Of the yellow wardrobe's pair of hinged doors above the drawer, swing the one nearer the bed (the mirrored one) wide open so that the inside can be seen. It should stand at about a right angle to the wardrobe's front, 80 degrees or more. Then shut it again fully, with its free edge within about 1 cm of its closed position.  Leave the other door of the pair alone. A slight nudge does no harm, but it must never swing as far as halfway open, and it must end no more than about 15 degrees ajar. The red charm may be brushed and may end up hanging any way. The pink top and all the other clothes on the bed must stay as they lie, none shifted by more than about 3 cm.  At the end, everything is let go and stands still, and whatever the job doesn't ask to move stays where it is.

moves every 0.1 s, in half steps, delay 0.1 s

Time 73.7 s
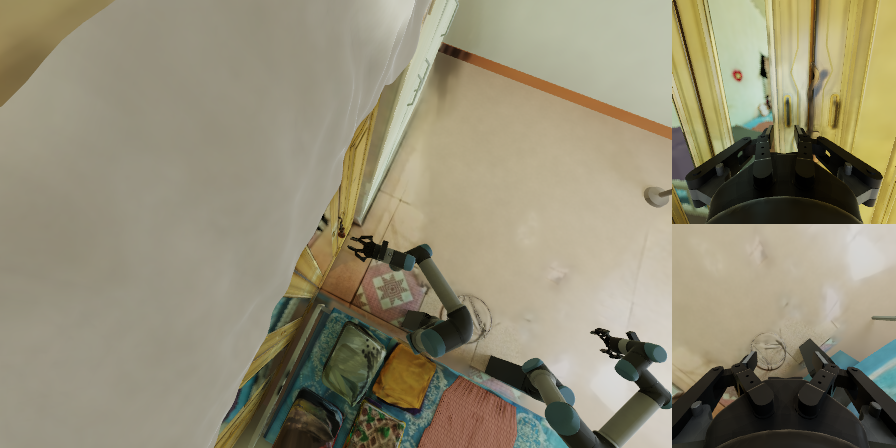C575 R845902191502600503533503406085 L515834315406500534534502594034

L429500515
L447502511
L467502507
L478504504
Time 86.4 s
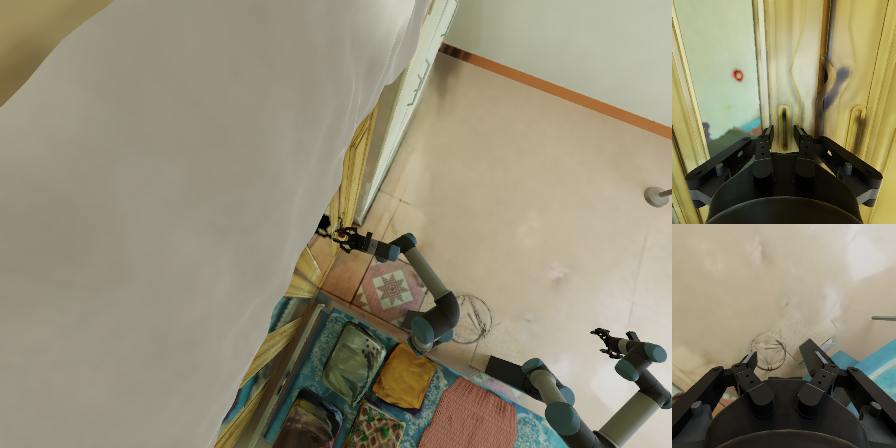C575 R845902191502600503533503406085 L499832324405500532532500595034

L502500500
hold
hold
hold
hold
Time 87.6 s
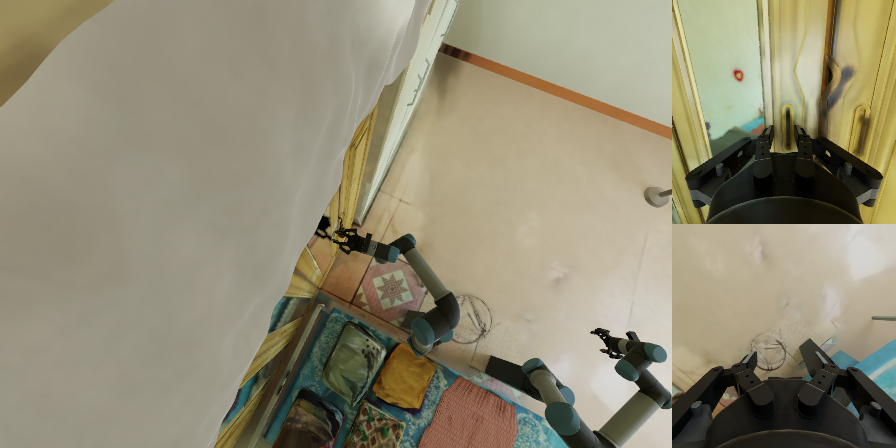C575 R845902191502600503533503406085 L498832322405500532532500595034

L494498484
L494498484500500500500
L496498484
L500498482500502500500
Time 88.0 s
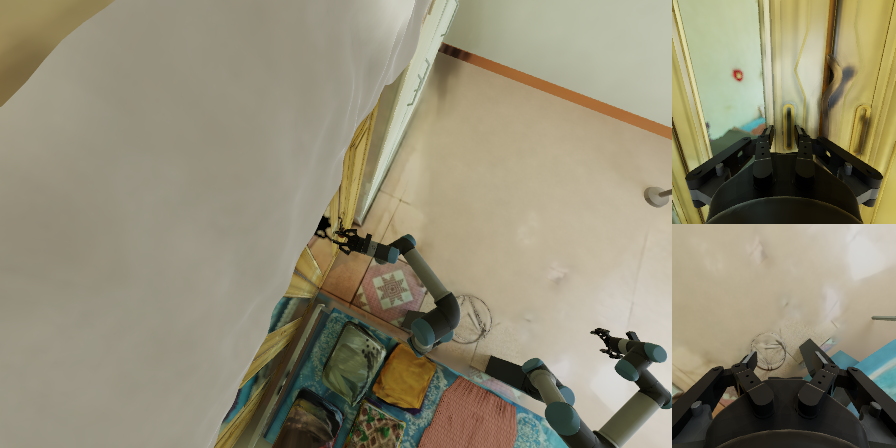C575 R845902191502600503533503406085 L498832322406500533533500594034

L504498479500504500500
L508498477500506500500
L514500476500508500500
L519500472500512500500
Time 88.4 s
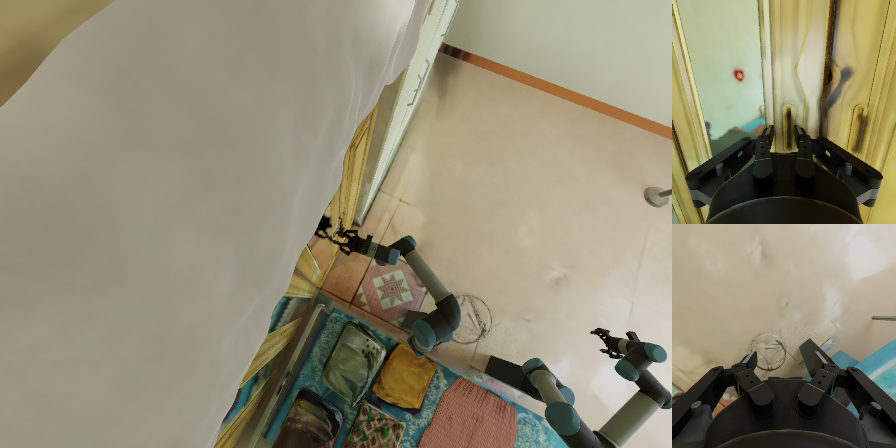C575 R845902191502600503533503406085 L499832321406500535535500594034

L525500469500514500500
L531500467500518500500
L536500462500522500500
L540500458500524500500
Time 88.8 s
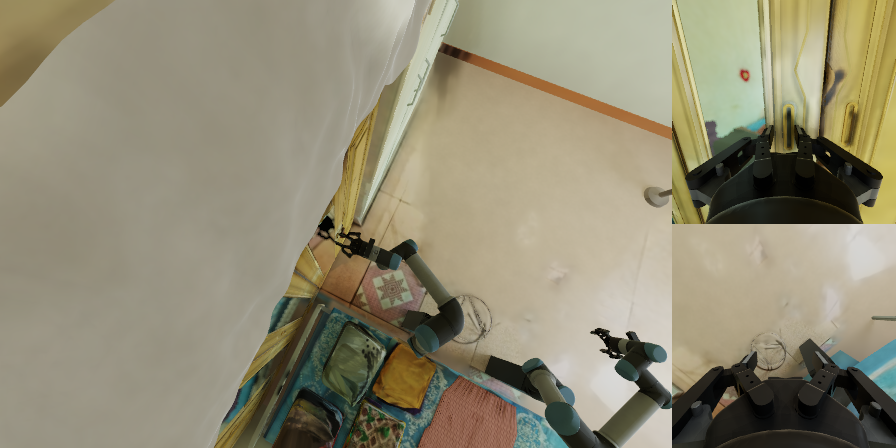C575 R845902191502600503533503406085 L502832319409500541541500591034

L543500453500528500500
L545500449500528500500
L545500447500530500500
L545498445500530500500
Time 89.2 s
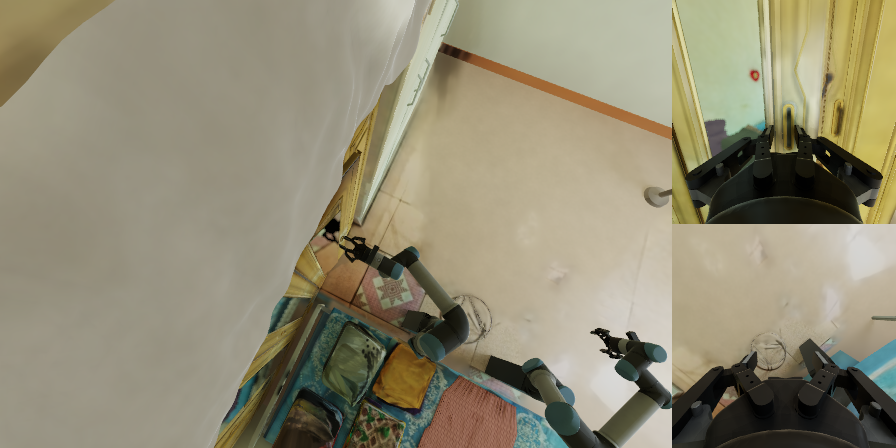C575 R845902191502600503533503406085 L508832315414500552552500586034

L544498443500530500500
L542498443500530500500
L540498444500528500500
L535498446502526500500
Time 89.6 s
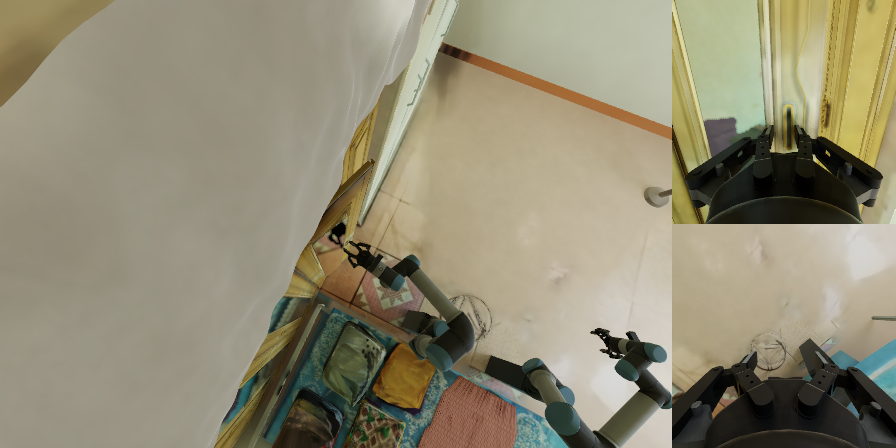C575 R845902191502600503533503406085 L514832310422501563563500578034

L529498449502522500500
L524498455502518502500
L518498462500516502500
L511498471500510502500
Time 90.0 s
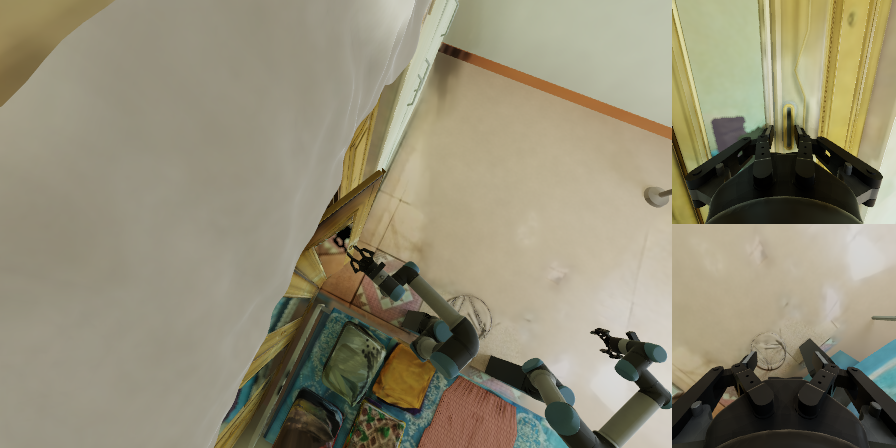C575 R845902191502600503533503406085 L518832305429500571571500571034

L506498477
L502498484
L499498486
L497498488
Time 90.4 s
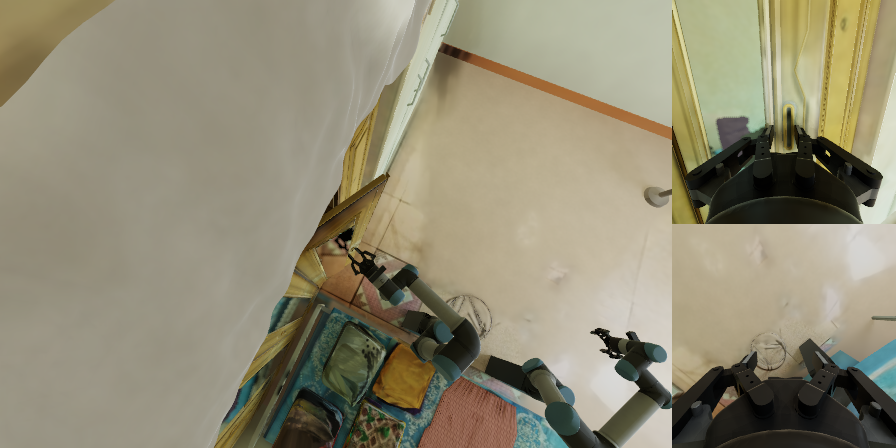C575 R845902191502600503533503406085 L519832303432500573573500568034

L497498490
L497498490
L497498490
L505498493500494500500
L512498499500492500500
L527498491500482500516
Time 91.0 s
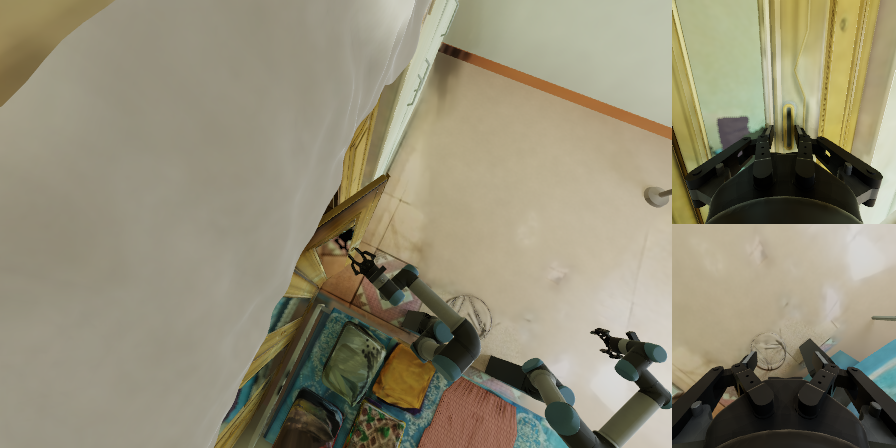C575 R845902191502600503533503406085 L519832303432500573573500568034

L541498484500476500516
L557500484500462500536
L569500487500452500536
L569502505500442500540
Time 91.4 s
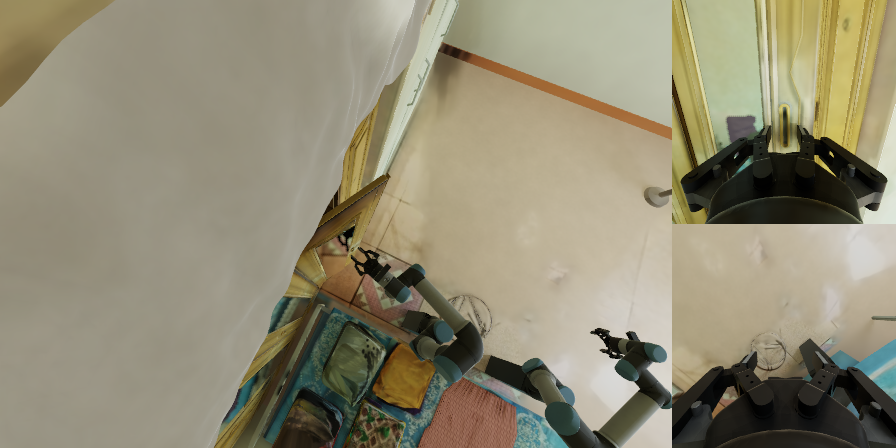C575 R845902191502600503533503406085 L523832302425500566566500575046

L564502520500434500535
L546502541500432500527
L530500557500432500515
L496500559500436500509
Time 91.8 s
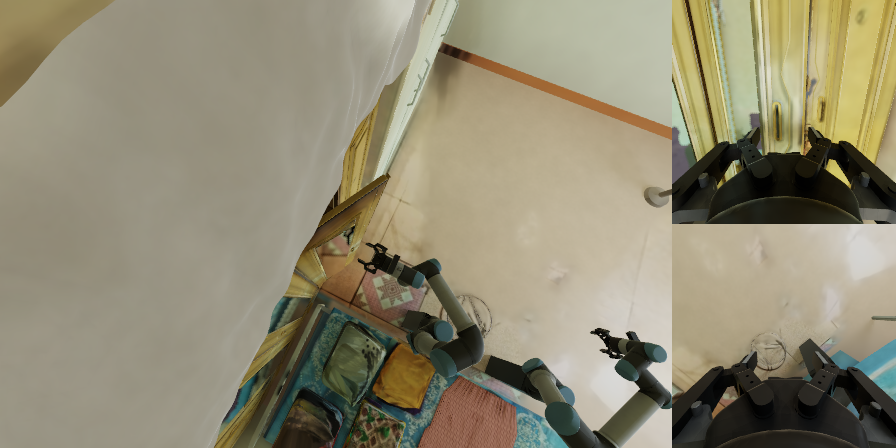C575 R845902191502600503533503406085 L530832305411500545545500589080

L468500558502440500500
L452500537502450500500
L444500518500460500500
L451500495500472500500
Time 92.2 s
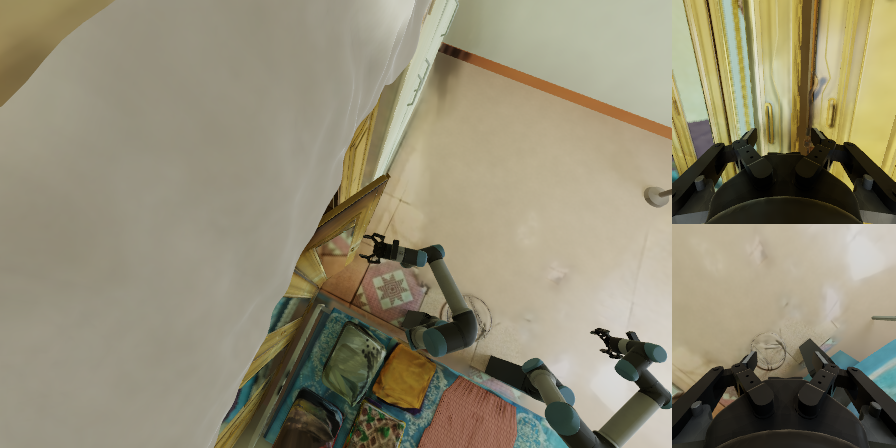C575 R845902191502600503533503406085 L528832311402500521521500598085

L460500478500484500500
L482500458500492500500
L502500445
L525500427500502500500
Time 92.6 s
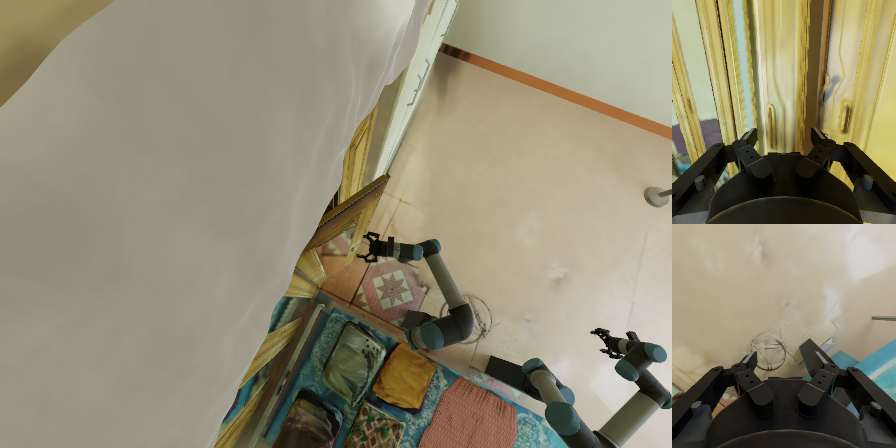C575 R845902191502600503533503406085 L523832310401500513513500599085

L541500413
L552500394500516500500
L556500378500526500500
L553500366500540500500
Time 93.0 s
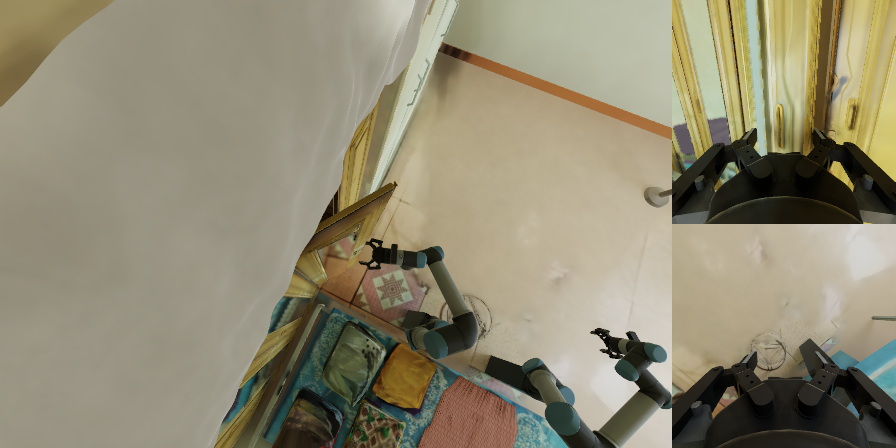C575 R845902191502600503533503406085 L528832301401500515515500599085

L548502358500550500500
L537502353500556500500
L531502352500558500500
L521504349500560500500
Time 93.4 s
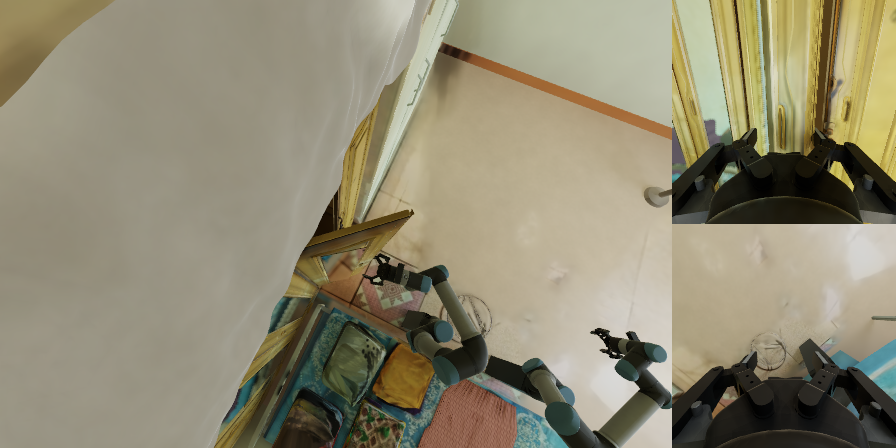C575 R845902191502600503533503406085 L533832285406500534534500594085

L515504350500560500500
L507504349500562500500
L499502349500562500500
L491502354500560500500
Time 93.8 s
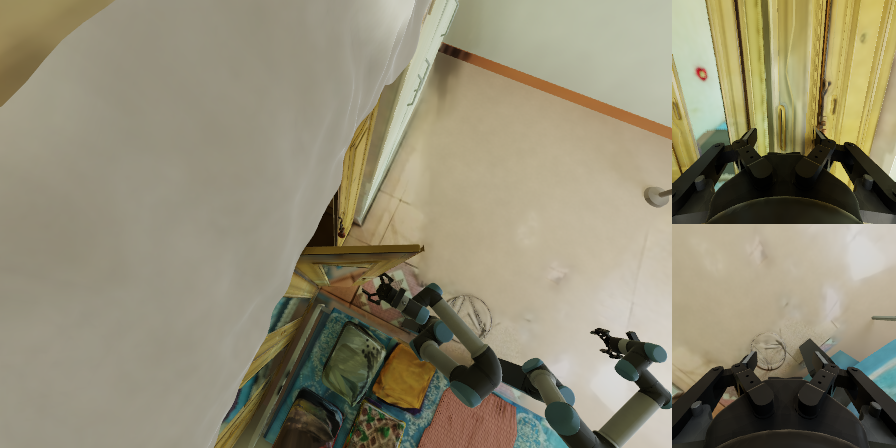C575 R845902191502600503533503406085 L534832268418500557557500582085

L486502359500558500500
L479500371500552500500
L476500382500548500500
L476500400500540500500
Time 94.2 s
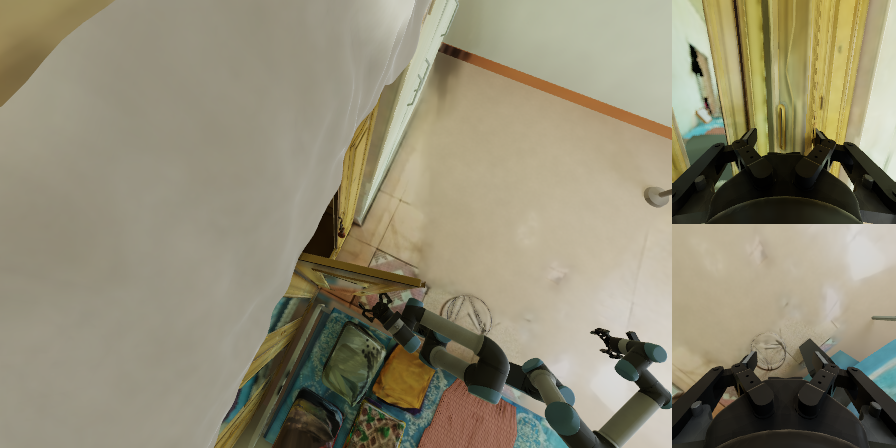C575 R845902191502600503533503406085 L532832252434500575575500566085

L475500414500534502500
L479500434500526502500
L483500449500520502500
L488500465500514502500
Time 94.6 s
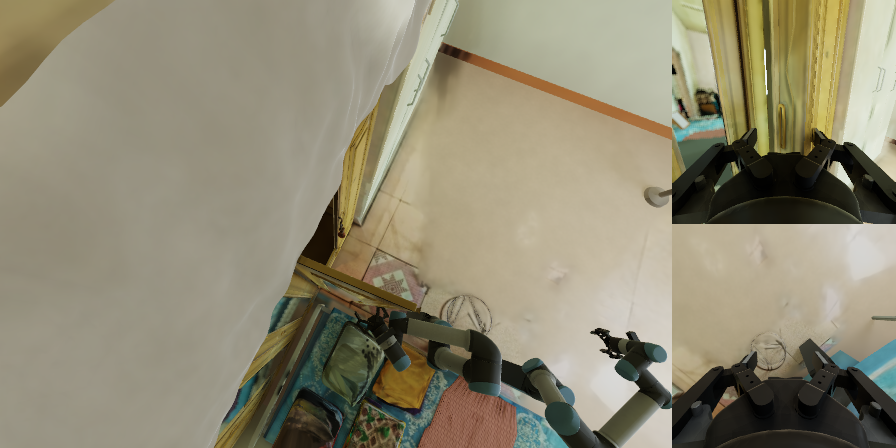C575 R845902191502600503533503406085 L529832242447500584584500553085

L494498479500508500500
L497498486
L497498492
L497498494
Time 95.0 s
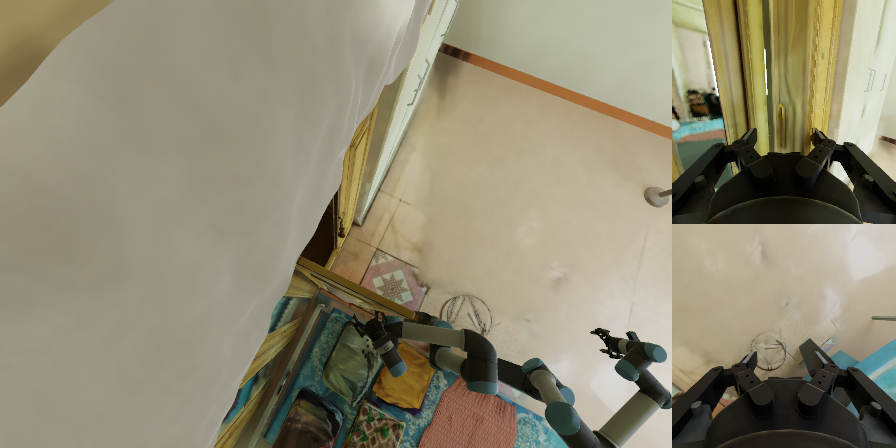C575 R845902191502600503533503406085 L528832239450500587587500550085

L500498496
L500500498
hold
hold
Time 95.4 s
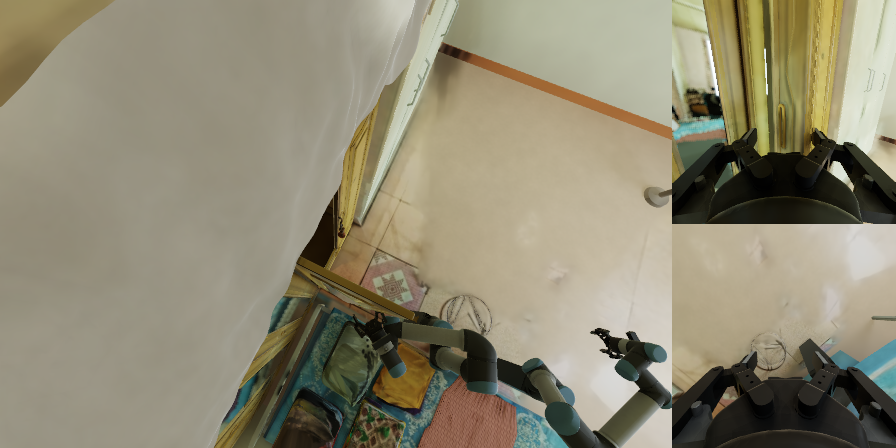C575 R845902191502600503533503406085 L528832239451500587587500549085

hold
L509500493
L519500488
L533500470
L544500455
L546502443500500500487
L546502435500500500487
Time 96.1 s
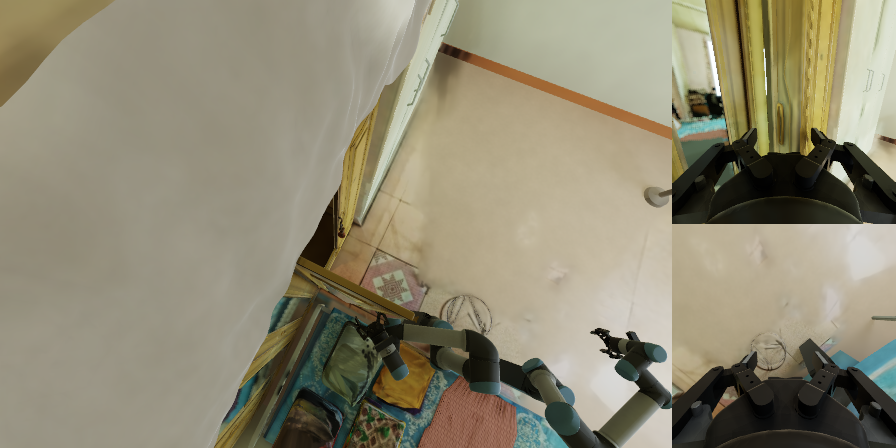C575 R845902191502600503533503406085 L531832236450500587587500550085

L526502435500500500467
L508502437500500500467
L484502457500500500460
L464500478500500500462
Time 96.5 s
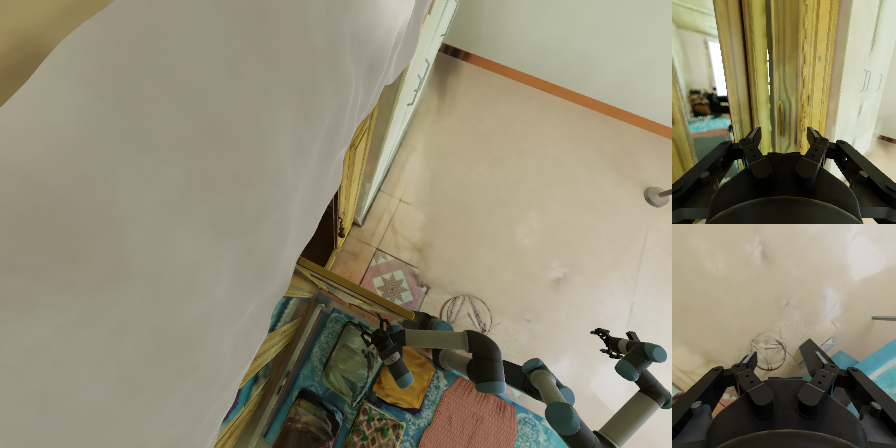C575 R845902191502600503533503406085 L534832228450500587587500550068

L448500507500502500470
L441500532500504500482
L456500563500508500489
L475500587500510500500
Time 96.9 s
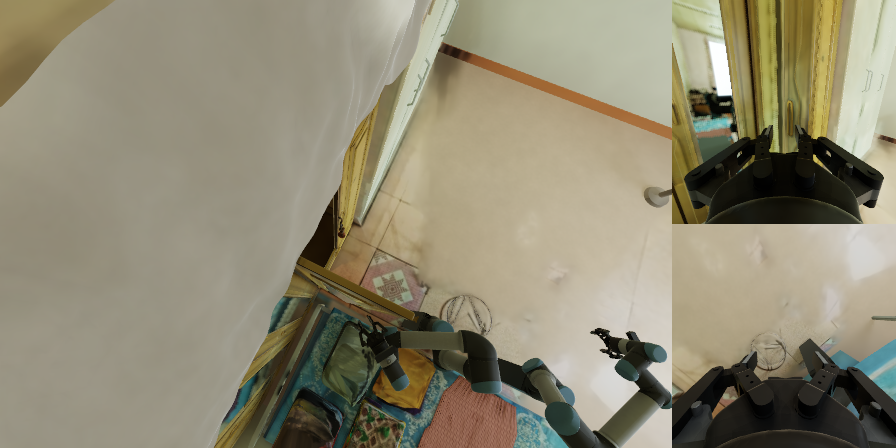C575 R845902191502600503533503406085 L529832227451500587587500549035

L498500595500510500500
L514500595500508500500
L524500600500506500500
L533500605500506500500
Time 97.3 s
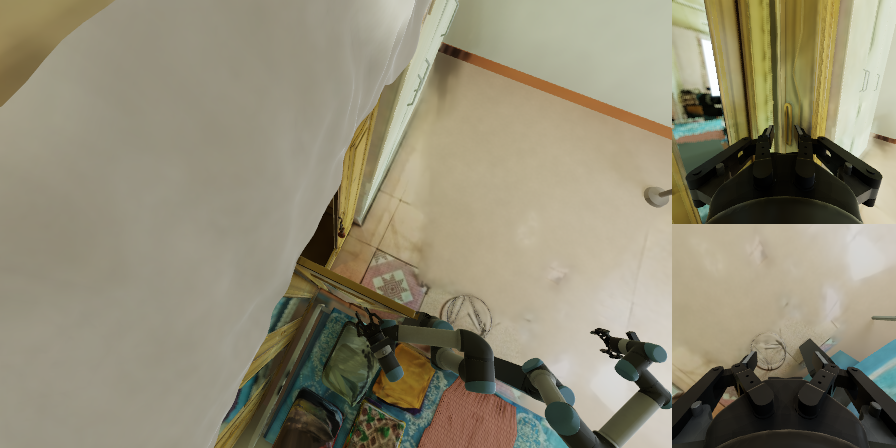C575 R845902191502600503533503406085 L527832238454500589589500546033

L534500619
L533502629
L528502638
L523502644
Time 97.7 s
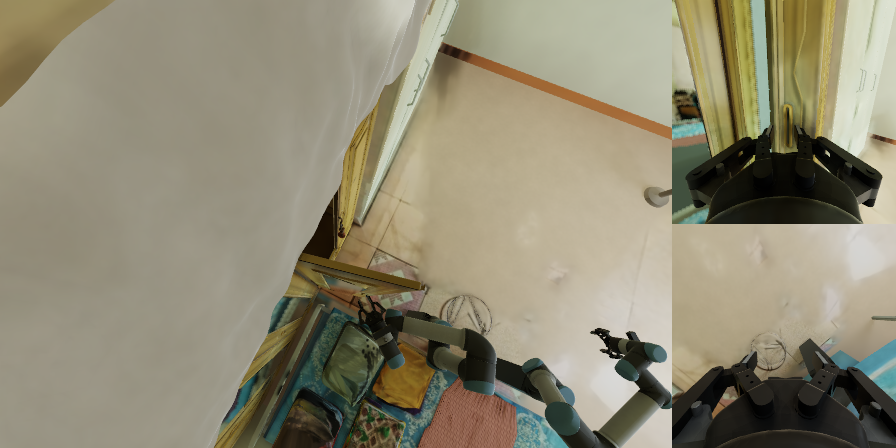C575 R845902191502600503533503406085 L531832251455500589589500545033

L513502647500498500500
L505502648500494500500
L495502647500490500500
L489502646500486500500
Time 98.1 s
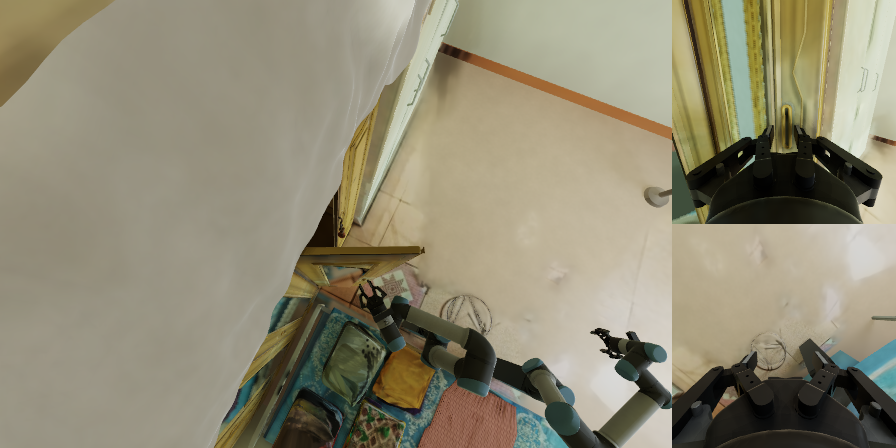C575 R845902191502600503533503406085 L532832268454500589589500546033

L478502643500480500500
L470502640500476500500
L460502637500470500500
L451502634500464500500
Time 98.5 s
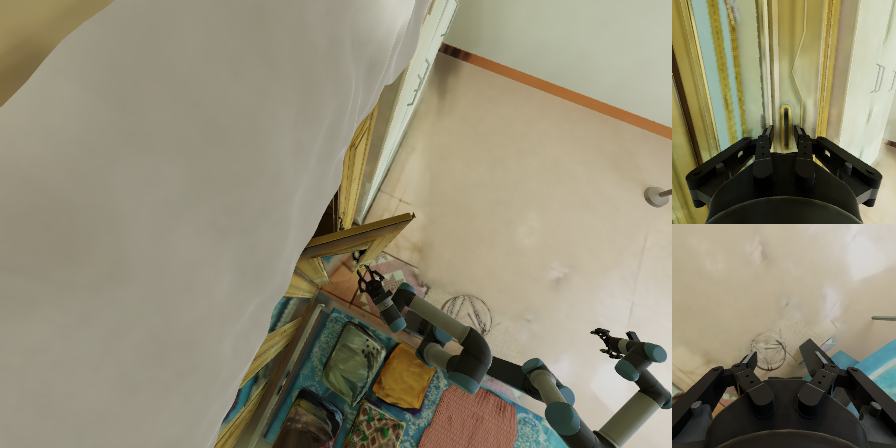C575 R845902191502600503533503406085 L529832285448500585585500552033

L443500628500458500500
L436500623500452500500
L430500618500448500500
L423500612500444500500
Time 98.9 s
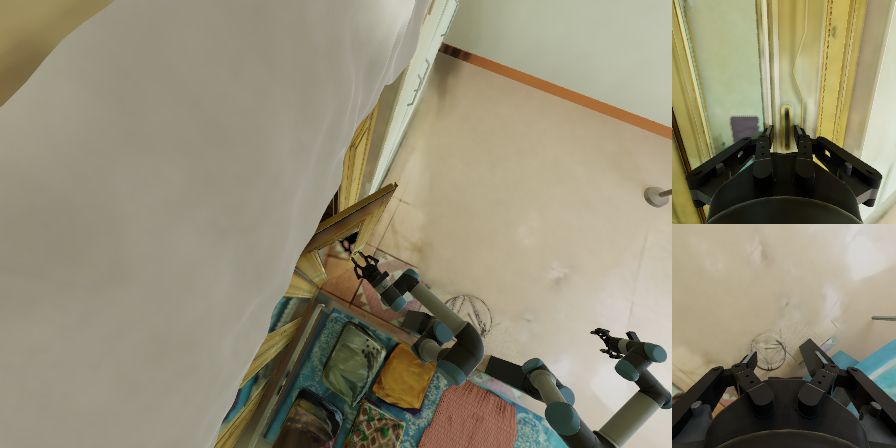C575 R845902191502600503533503406085 L522832300434500575575500566033

L422500600500444500500
L423500590500446500500
L430502578500452500500
L434502567500456500500
